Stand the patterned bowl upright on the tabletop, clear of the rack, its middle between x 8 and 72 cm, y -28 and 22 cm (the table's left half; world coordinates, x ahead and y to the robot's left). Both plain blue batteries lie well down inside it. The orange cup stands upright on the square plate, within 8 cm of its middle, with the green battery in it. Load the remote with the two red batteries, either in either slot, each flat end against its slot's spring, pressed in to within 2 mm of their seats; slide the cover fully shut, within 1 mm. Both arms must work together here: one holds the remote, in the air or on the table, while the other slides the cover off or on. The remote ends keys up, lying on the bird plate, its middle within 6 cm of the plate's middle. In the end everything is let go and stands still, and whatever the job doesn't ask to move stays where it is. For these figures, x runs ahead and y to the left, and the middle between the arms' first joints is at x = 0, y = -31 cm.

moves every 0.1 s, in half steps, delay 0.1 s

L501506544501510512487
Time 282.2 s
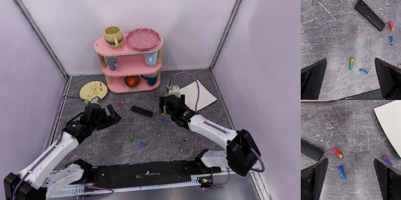C555 R529696379494552585600499508086 L451693351523568570588455515086

L502514588502518524487
L507522627504528534479
L509522653510534535487
L511520651516540533480
L511514651522542530488
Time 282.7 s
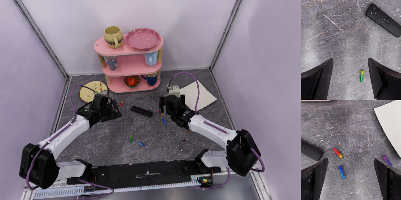C555 R529696379494552585600499508086 L450704368516578561596474507058

L511526649522542530481
L510540645518540529488
L508548637516538527483
L506550633516536525490
L506540615517532521488
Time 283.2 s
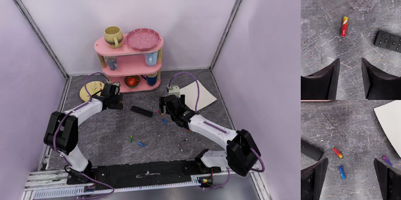C555 R529696379494552585600499508086 L451717391514580559599492486031

L505532599517528517494
L503508568515520509500
L503488548514514503500
L502476534514508499500
L504472532512506499500
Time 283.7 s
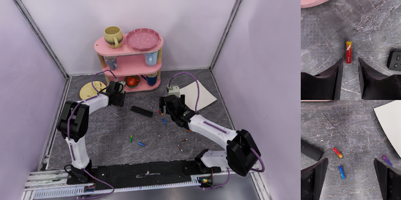C555 R529696379494552585600499508086 L452725400514580558597500476025

L504476528512504499500
L502476526510504497500
L503482520508502497500
L499490514
L502494506
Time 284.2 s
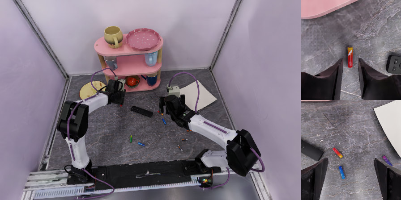C555 R529696379494552585600499508086 L452722404516577562597501474025

L502498502
hold
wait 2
L498514494
L497524490500502502500
L497528488
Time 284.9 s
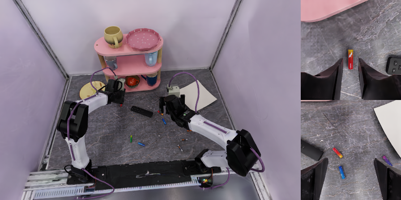C555 R529696379494552585600499508086 L452721405517576563597500474025

L493538481
L493542479494502502500
L495542482
L495538484
L493540483494500502500
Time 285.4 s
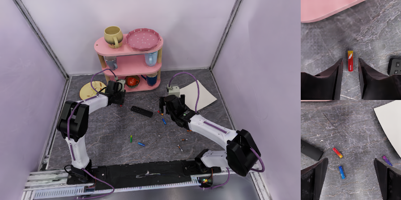C555 R529696379494552585600499508086 L452724404518575564596501473025

L493540483494500502500
L493542483494500502500
L493540483494500502500
L493536483494500502500
L491528483494500502500
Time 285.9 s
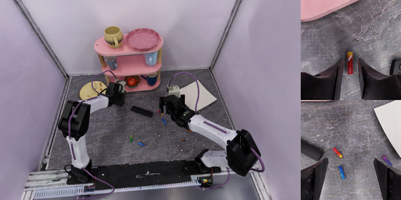C555 R529696379494552585600499508086 L452727404518575564596500473025

L491524483494500502500
L491524483494500504500
L491526481494500504500
L493524483494500504500
L495516488
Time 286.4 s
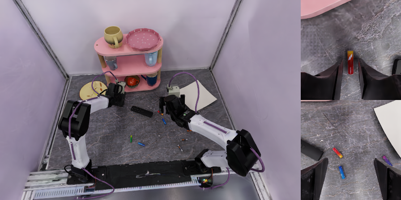C555 R529696379494552585600499508086 L452729403518576563596501472025

L496510494
L496510494
L497510492
L497510492
L497510492496498502475
L497510492496498502475
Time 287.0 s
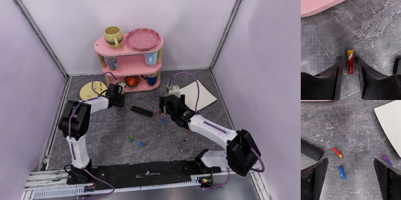C555 R529696379494552585600499508086 L452729403518575563596500472017

L497510492496498502484
L497510492496498502492
L497508492496498502492
L497508492496498502492
L497478492
L497446492
L497416490494496502492
L499386490494496502492
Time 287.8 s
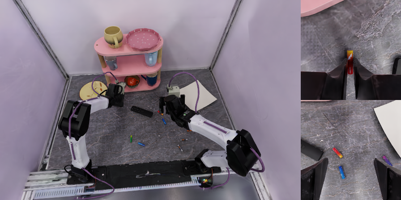C555 R529696379494552585600499508086 L451729402517578560596500472009

L525380466488468497492
L552380448486440495492
L574406419490412497492
L590438396492398499492
L578474385510388505492
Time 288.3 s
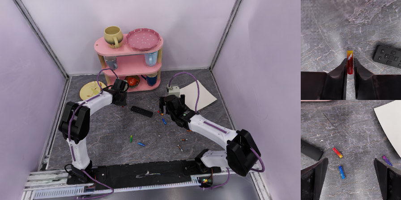C555 R529696379494552585600499508086 L461720390500586551600501498009

L566492390527382510492
L544504425539400509492
L522518451540420507492
L497520486534444504492
L482514505526460502492
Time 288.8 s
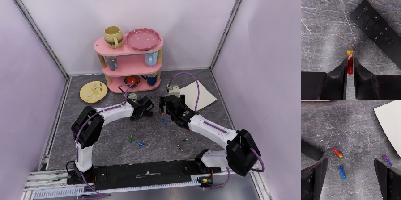C555 R529696379494552585600499508086 L474726371470580552590505544009

L487510513520476501492
L497510514516486499492
L503500516516490499492
L503498512512494499491
L503496508508496499491
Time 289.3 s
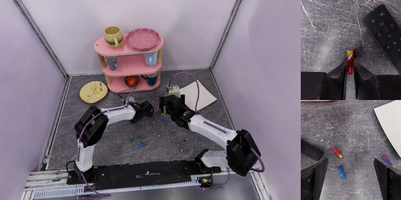C555 R529696379494552585600499508086 L472729373464576554585503552009

L502498506506496498491
L502498504506496500491
L504498502
L504498502504498500514
L502498504504496500513
L502498504504496500512
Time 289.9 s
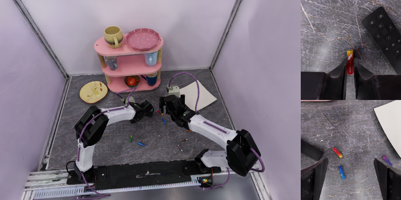C555 R529696379494552585600499508086 L472729373463575555585503553020

L502498502
hold
hold
hold
hold
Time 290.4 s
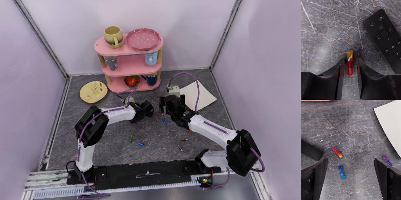C555 R529696379494552585600499508086 L472729373463575555584502555021

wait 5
L502466500
L502434500
L493404487
L486382477
L458382437
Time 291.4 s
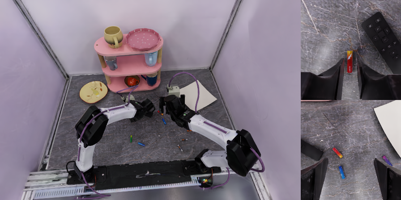C555 R529696379494552585600499508086 L472724373461575553584505554021

L443382408505502492500
R469502506487480485500 L426396384507502492500
R441504512474462472500 L415414372
R412508520463442461491 L411430371
R400506523459432459491 L411436373
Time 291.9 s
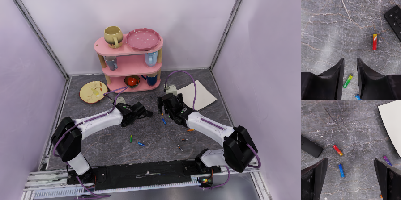C555 R524698381490561579598491519084 L460706354464575556585502553021

R397520513455424461489 L432454411
R399534505451420460495 L454470449
R396552498448416464492 L473488480
R394562494448414468495 L481498491
R392572490448412474492 L482498493
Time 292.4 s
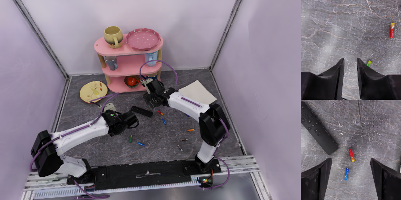C555 R505706388478583551577483561069 L454701343465575556585500553021

R391578488447412480495 L484498495
R407570485453422487494 L488496497
R423562478461434491500 L492492499
R456532469472454496500 L496490502
R474504470482470499500 L496492502
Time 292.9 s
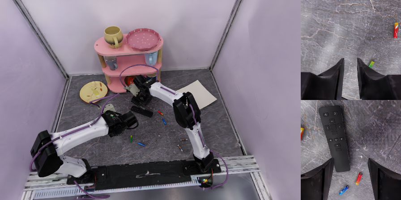C555 R490722391474595518546496589062 L453701342464575555584501554021

R484486473490482501500 L498494502
R483480483496488504500
R483486487498490504500
R483488485498492504500
R485488489498494504500
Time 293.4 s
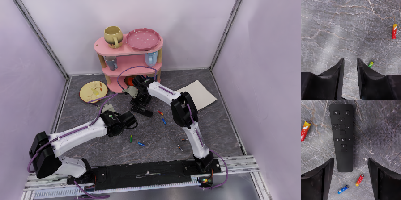C555 R489721389473595512540499592062 L452700343464575556584500554021

R486490493
R492492497
hold
hold
hold
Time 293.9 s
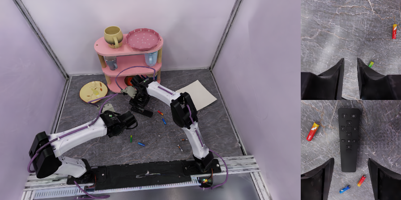C555 R487720387471595511538501593062 L452700343464575556584500554021

hold
R500508500
R500512500
R498518500500504498500
R498524498
R496530498
R496536496
R498536496500506498500
R502540496498506498500
R502540498500508498500
R502540500500506498500
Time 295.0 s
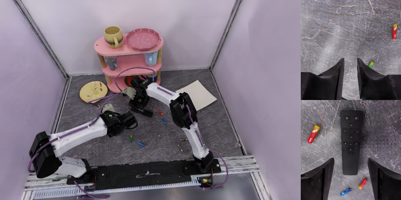C555 R486722387470595512538501593062 L452701343464575556584501554021

R502544498500506498500
R500538500500506498500
R502540500500506496500
R502542500500506496500
R504546498500506496500
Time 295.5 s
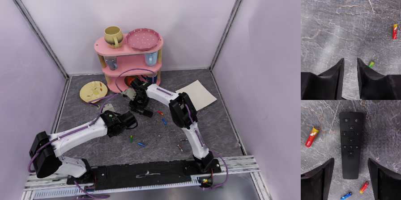C555 R486725387470595512539501592062 L452701343464575556584501554021

R506546498500506496500
R506546498500506496500
R506544500500506496500
R506544500500504496500
R506544500500504496500
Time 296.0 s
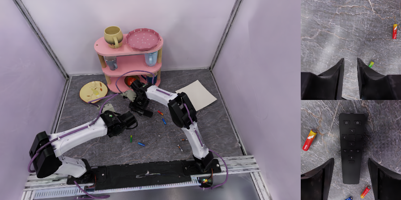C555 R486728387470595512539501592062 L452701343464575556584501554021

R506546500500504496500
R506546498500504496500
R506546498500504496500
R508544499500504496500
R508548499500504496500
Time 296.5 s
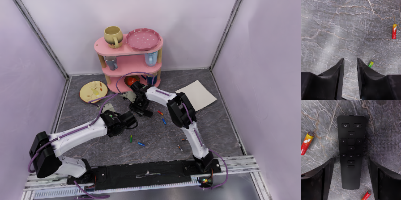C555 R485731387469594513539500592062 L452701343464575556584500554021

R500500500500500500500
R500500500
hold
hold
hold
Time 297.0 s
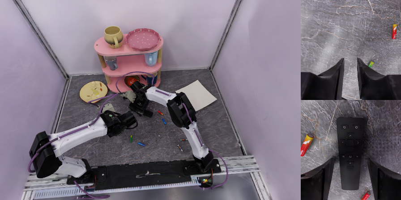C555 R485731387469594513539500592062 L452701343464575556584500554021

R500504500
hold
R500504500500500500460
R500504500500500500460
R500504500500500500460
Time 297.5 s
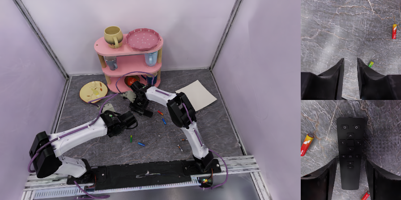C555 R485731387469594513539500592038 L452701343464575556584500554021

R500504500500500500462
R500504500500500500462
R500504500500500500462
R500472500
R500442500
R500412500
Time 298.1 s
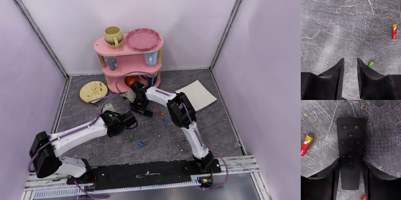C555 R485729387470595512539501592038 L452701343464575556584500554021

R500394500
R507382492504496502490
R511374485508492503490
R518388475525478510490
R520388471547464519490
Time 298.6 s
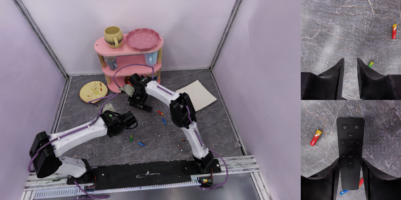C555 R484715388469594513537499593038 L452701343464575556584500554021

R518396469566452529490 L507492509492492469506
R505400484580446534490 L515482519486484439506
R488414505589446539490 L524474528484482411511
R481428515594448537490 L540464531488488393507
R481438513596450533490 L558468528494502387511
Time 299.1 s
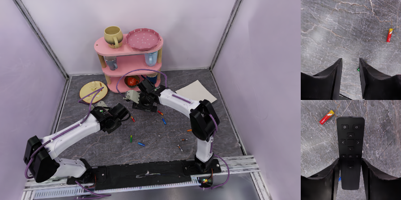C555 R491706379452582531511470595038 L450697347481586548572479566033

R481434513600452533490 L566480525496514385507
R479426511604456534490 L572488527504524384511
R481422511608460534490 L578480534515532381507
R481420509612464532490 L583470540531540382512
R483420507614468532490 L583456544547548383508
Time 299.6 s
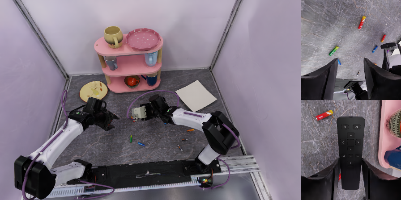C555 R493708375433557548491430571038 L454699352534583545544444570047

R488422503614474532490 L581450546562556390513
R492418501616478534490 L575446548572562395508
R492420499610484532490 L569448547583570406513
R498426496604488532490 L563448545597576413508
R500420494584492530490 L553454538604580425512
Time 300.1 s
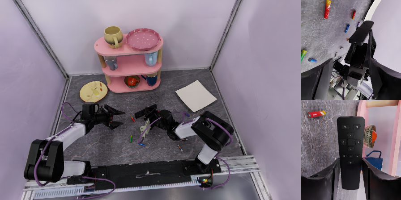C555 R492711374422527556488405529038 L464702362576545547519416550067

R502408496564496529490 L546466529607582434507
R502400496548498528490 L563470519596572449500
R502404498534500525490 L581468510585560460500
R504430494523500518490 L600460507574550471500
R506450494515500513490 L614452500564538481500
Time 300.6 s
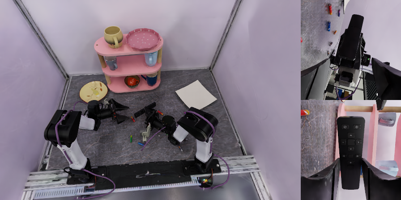C555 R492705374419509558494400507038 L473705371592514536506403524073

R506456494513500511490 L583446488549526486500
R506460494511500511490 L537450489537512489500
R506466496509500509490 L504466496525504492500
R504476498506500506490 L494478498518502495500
R502488500 L494484496514502497500
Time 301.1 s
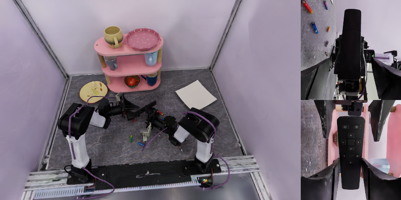C555 R492699374419502558499400502038 L484700370596504527502400508073

L494484496514502497500
R500506500 L496486496514504497500
R500510500 L496490494510504499500
R500510500 L498494494508504499500
R500508500 L500498494
